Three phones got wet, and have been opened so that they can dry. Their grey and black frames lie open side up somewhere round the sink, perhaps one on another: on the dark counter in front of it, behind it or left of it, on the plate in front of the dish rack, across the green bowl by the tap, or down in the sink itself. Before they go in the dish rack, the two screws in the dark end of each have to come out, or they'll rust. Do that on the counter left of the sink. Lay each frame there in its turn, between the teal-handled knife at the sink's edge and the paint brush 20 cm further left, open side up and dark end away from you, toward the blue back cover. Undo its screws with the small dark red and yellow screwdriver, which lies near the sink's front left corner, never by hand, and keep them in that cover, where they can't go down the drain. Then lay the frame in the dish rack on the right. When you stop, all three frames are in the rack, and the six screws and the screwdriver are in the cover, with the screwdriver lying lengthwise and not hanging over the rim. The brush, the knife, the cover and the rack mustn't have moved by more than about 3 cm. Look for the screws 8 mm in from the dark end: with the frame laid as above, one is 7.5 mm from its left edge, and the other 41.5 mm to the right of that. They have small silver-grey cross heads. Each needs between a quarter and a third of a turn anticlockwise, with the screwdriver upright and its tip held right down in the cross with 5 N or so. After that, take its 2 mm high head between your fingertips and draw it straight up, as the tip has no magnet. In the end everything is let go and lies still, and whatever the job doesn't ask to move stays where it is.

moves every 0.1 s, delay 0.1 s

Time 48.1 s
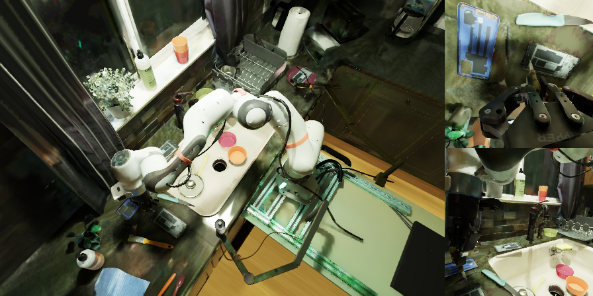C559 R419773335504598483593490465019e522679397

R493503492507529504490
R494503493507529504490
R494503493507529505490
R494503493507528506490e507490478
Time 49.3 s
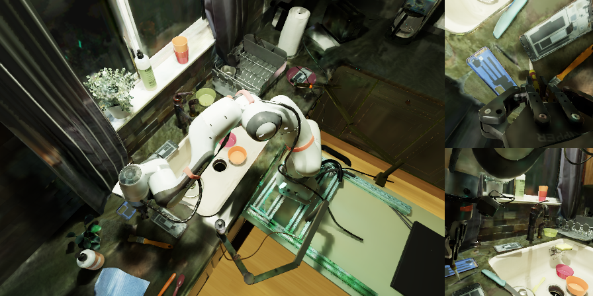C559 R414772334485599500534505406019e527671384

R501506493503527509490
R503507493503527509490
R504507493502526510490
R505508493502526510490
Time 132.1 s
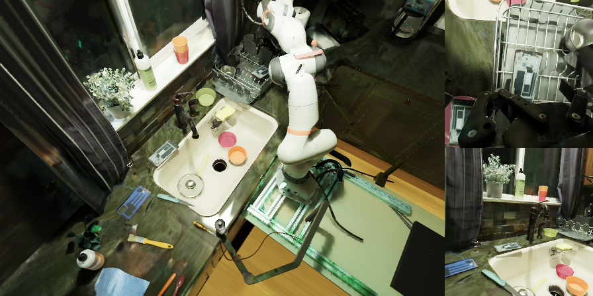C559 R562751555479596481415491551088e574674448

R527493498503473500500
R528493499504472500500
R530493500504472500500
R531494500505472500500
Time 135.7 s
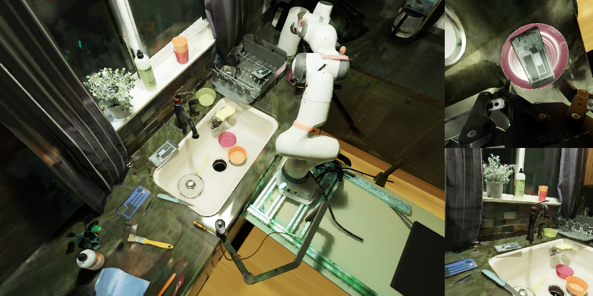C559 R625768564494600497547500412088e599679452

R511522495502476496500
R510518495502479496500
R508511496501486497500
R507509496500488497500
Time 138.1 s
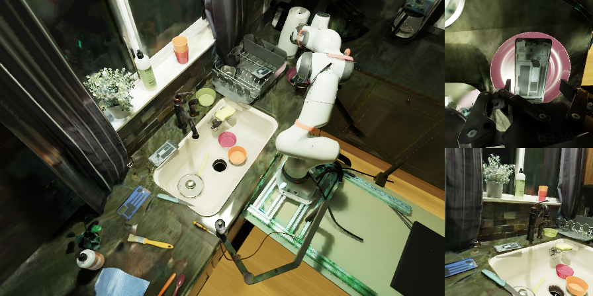C559 R629779563499600499577500436088e603679451

hold
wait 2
R499511498
R498521497
R498521497
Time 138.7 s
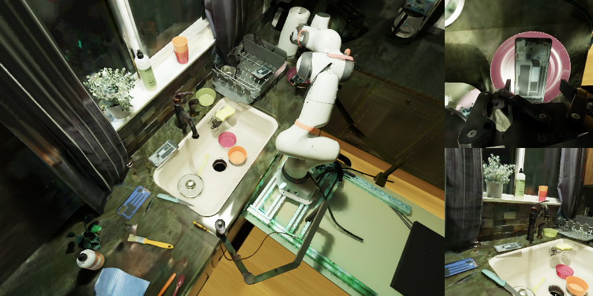C559 R629780562499600499577500436088e603678451

R498524497500501500500
R498523499
R499522500e509507503
R499519502e510507503
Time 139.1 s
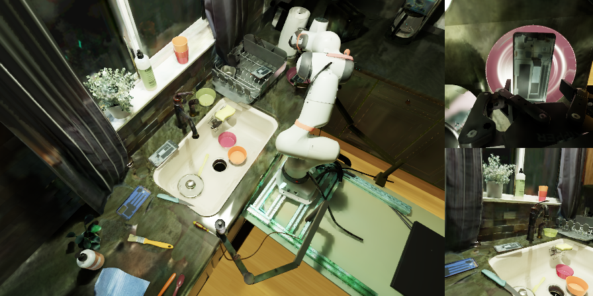C559 R628786560499600499577500436088e603679451

R501517503
R502515504
R503515504
R502513505
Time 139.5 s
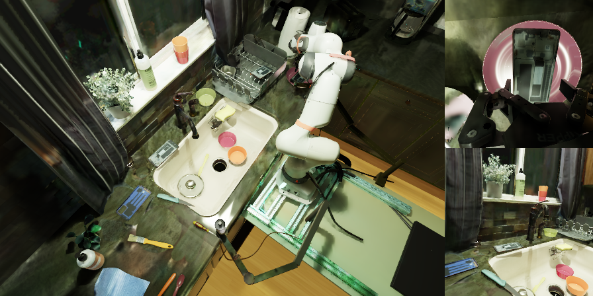C559 R628789560499600499577500436088e605679451

R502514505
R502514505e510510504
R503513505e512510503
R503512505
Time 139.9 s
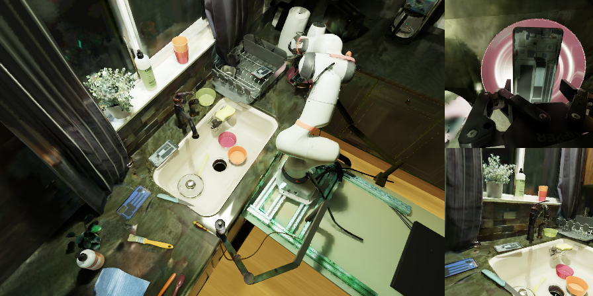C559 R627791560499600499577500436088e606680452

R504510505
R504508505
R503507505
R502506505
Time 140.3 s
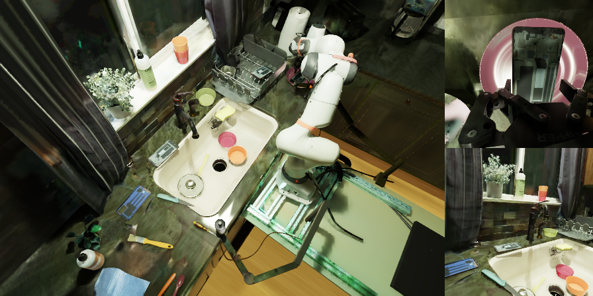C559 R627792560499600499577500436088e608681452

R502506505
R502504505
R502502505
R502500505
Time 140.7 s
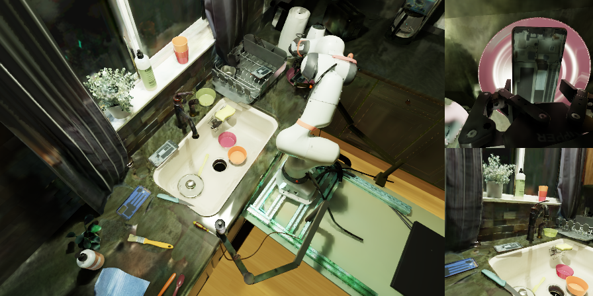C559 R628794560499600499577500436088e608682452

R502499504
R501499502
hold
R499499498
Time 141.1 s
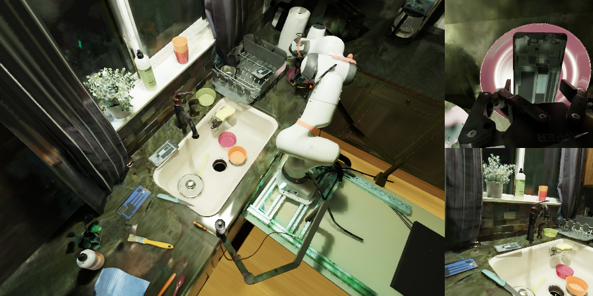C559 R628794562499600500576501435088e608682453

R499499497
R499499497
R500499497
R500499497
R500499498
R500499498
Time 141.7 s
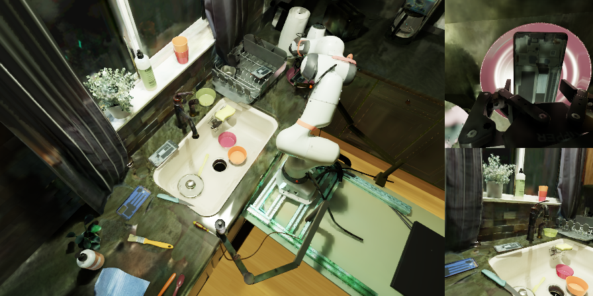C559 R628794561499600499576500435088e608683453

hold
hold
R500499499500500499467
R500499499500500499467
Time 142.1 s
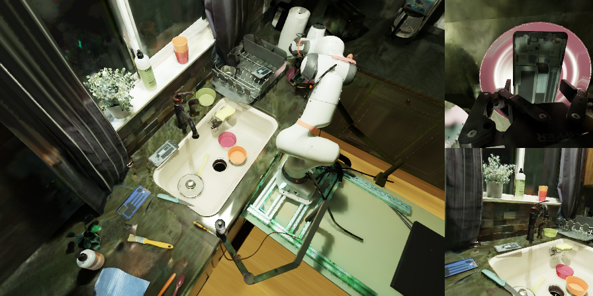C559 R628794561499600499576500436086e608683453

R500499499500500499469
R499499499500500500477
R499499499500500500477
R499499499500500500477
R499475499
R498451500
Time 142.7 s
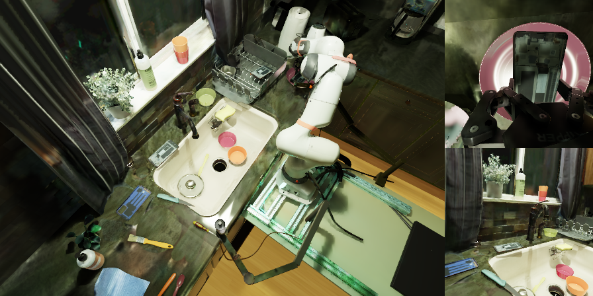C559 R628794561499600499577500436078e608681452

R493429501500503500490
R488416502501506500490
R480415502501509500490
R473420501500510501490
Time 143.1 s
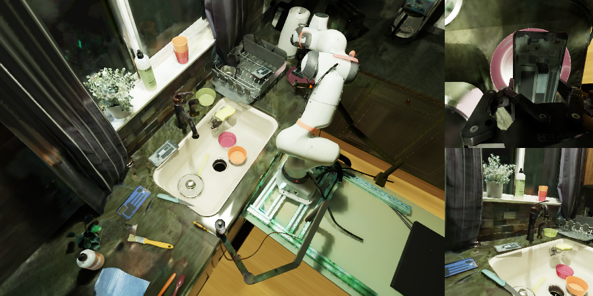C559 R627772562501600499574499433078e605675448

R461434491500511502490
R451447484500512503490
R449468476500511503490
R450485469500510503490
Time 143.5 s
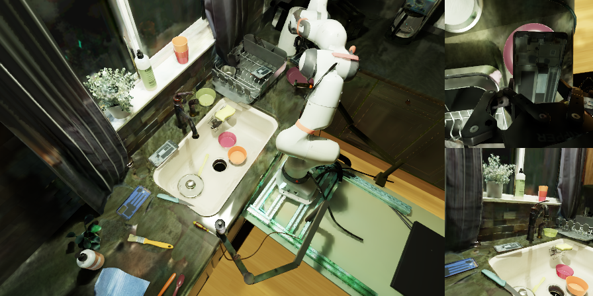C559 R616752560502600499566498425078e600668442

R454496464500509503490
R457502461501509503490
R458503462502508503490
R459503463503508503490
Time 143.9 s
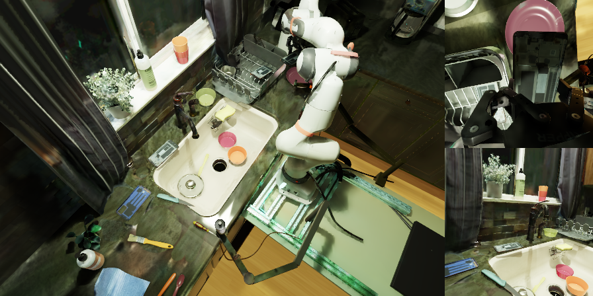C559 R603750551502600497560497420078e596661435

R458502463503508503490
R458502464503508503490
R458501464503508502490
R460501464503508502490
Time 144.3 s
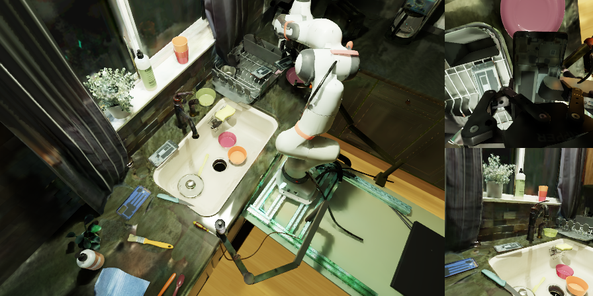C559 R591751542501600497555497416078e592655427

R460502463503508503490
R462502463503508503490
R464502461504508503490
R465501460504508503490
